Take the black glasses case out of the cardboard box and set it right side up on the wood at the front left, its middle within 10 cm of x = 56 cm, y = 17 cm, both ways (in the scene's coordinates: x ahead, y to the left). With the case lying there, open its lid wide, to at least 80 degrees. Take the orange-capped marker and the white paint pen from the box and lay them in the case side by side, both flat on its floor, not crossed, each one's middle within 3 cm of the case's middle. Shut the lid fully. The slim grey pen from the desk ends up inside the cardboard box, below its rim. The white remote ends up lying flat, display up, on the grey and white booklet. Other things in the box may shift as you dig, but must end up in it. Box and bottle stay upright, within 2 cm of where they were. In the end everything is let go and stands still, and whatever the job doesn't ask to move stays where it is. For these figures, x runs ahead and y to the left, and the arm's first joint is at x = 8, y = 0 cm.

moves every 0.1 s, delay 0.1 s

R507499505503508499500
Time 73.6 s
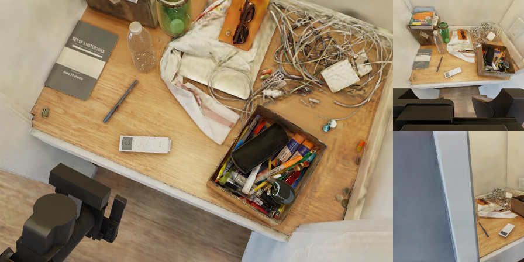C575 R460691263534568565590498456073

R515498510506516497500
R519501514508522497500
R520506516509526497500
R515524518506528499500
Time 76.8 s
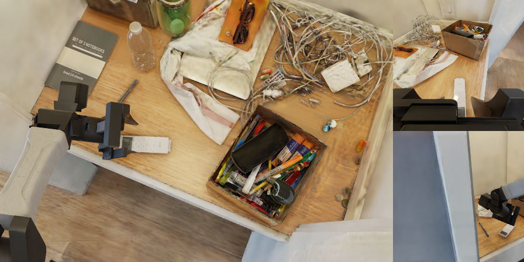C575 R467736303581558501496506400068

R498516486491501499500
R498515487491501499500
R498515488492501499500
R499515488492501499500
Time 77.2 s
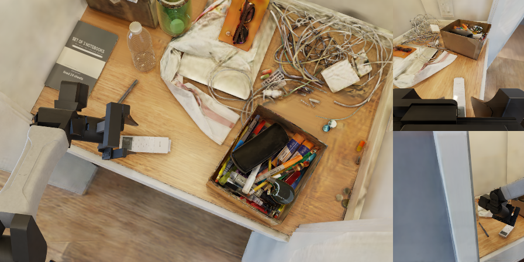C575 R467736302581558500495506400068

R498514490493500499500
R498510492494500499500
R499505495497500499500
R500501498
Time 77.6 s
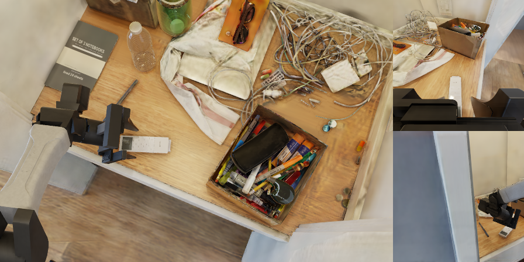C575 R467740300582557495495499400068

hold
hold
R505507502
R508513503
R511518505501500499500
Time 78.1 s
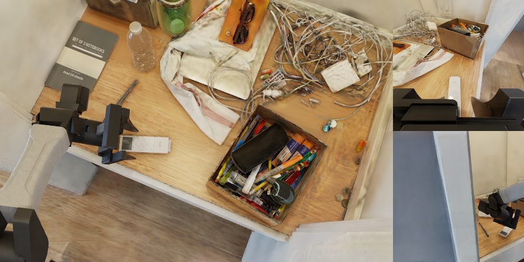C575 R467740299582557495495498400068

R512520508
R513517507
R513515506
R512512505
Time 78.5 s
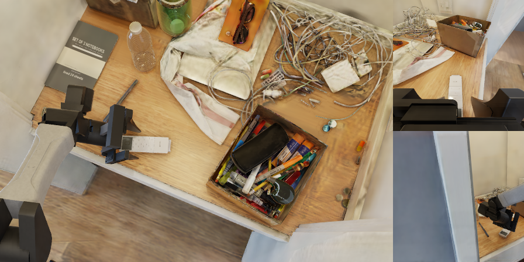C575 R469745301582556495495498400068

R510512504
R509511503
R508512502
R508513502
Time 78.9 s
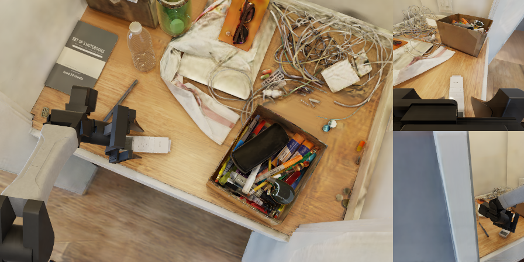C575 R470747301583556495495499400068

R508513501
R507511501
R507508501
R507506502
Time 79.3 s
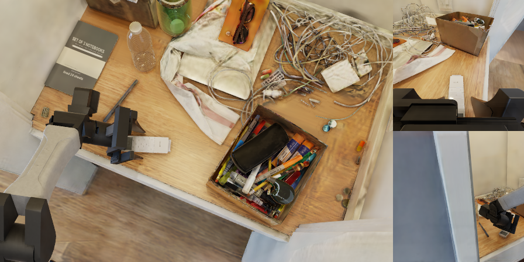C575 R470749301583556495495499400068

R506505501
R506505501
R506505500
R505504500
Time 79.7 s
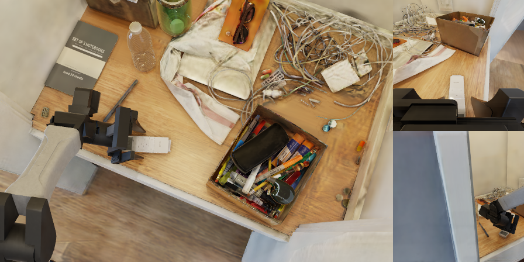C575 R471750302583556496495499400068

R503503501
R501501501
R499501501
hold
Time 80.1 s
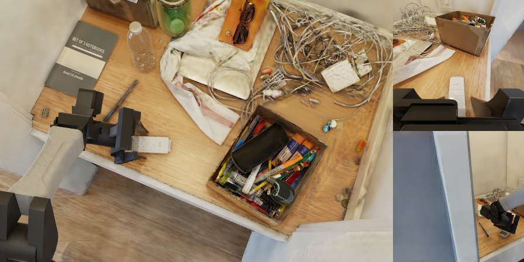C575 R472751302583556496495500400068

hold
hold
R499500500500499500462
R499499500500499500462
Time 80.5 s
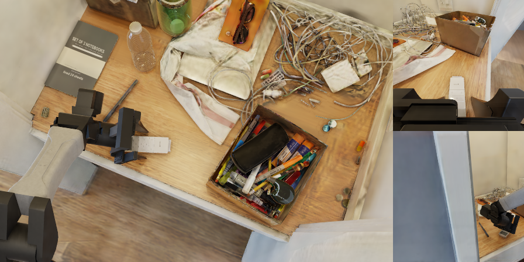C575 R472751302583556496495500400061

R499499500500499500475
R499498501500500500491
R499498500500500500491
R499498500500500500491
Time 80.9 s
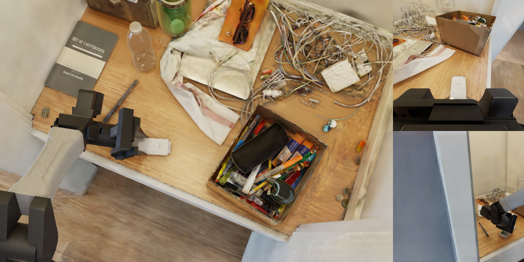C575 R472751302583556496496500400040

R500484507501497501490
R499471514501493501490
R497462519503489502490
R495454523506485502490
R492450528510481503490
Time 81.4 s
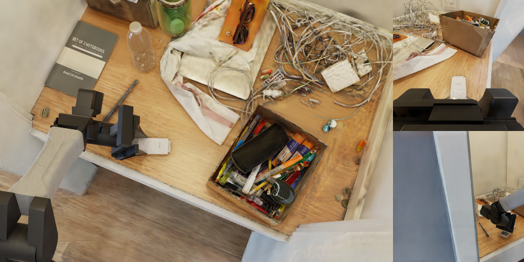C575 R472750302582557498502495400040

R490450529512479503490
R484455533512476503490
R479461536511474503490
R472466540510471503490
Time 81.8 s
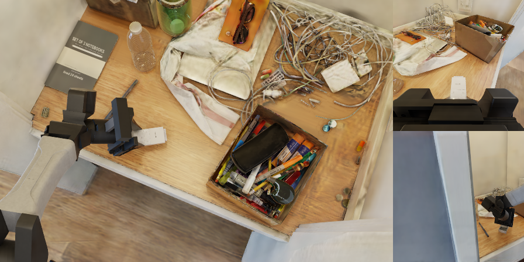C575 R469742306579559515520499402040

R466468544509470503490
R462469548509469502490
R461470550509469502490
R461472550508470501490
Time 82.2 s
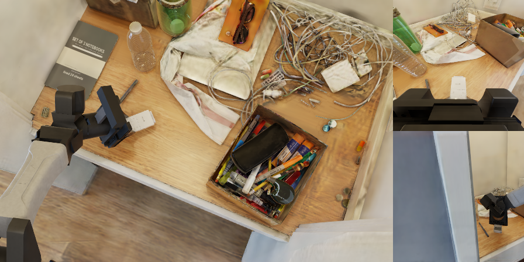C575 R459741316568562539549501413040

R462475550506470501490
R471476542506478501490
R471481545506479500490
R469492545503479499490
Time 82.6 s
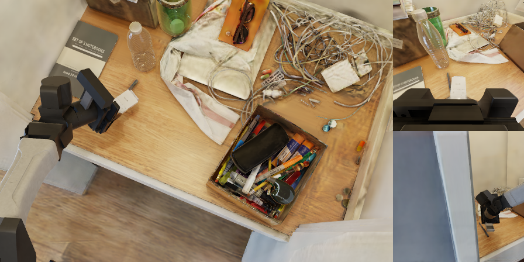C575 R451737325558562553566503425040

R471499539501481499490
R467500539500482499490
R466496541501482499490
R469492541502483499490
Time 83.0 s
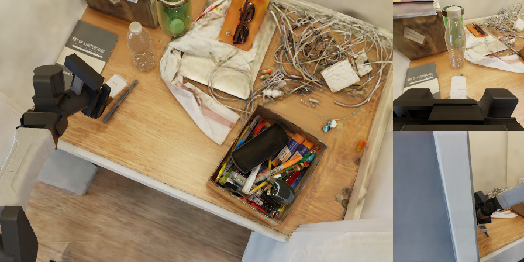C575 R443738338548561563579502438039

R469492539502483498490
R469495537502484497490
R471497536502485496490
R472506531501486497490
